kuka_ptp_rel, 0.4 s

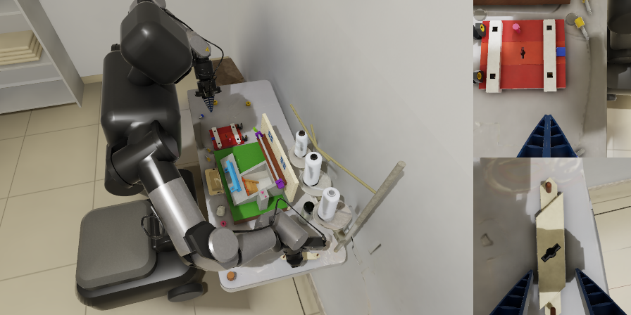R joints -31 -65 45 -81 124 -52 126, 397 -404 16, 26 -6 -96, -17 -98 1, 44. L joints -14 97 -50 -105 -51 -42 13, 223 340 111, 3 -50 -87, -100 -5 -1, 0. Camera 115 -677 1085, 14 58 -80, 97 -23 0

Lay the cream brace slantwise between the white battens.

R: PTP_REL {A1 -0.16, A2 0.07, A3 0.05, A4 0.13, A5 -0.27, A6 -0.26, A7 0.01}
R: GRIP(0.0)
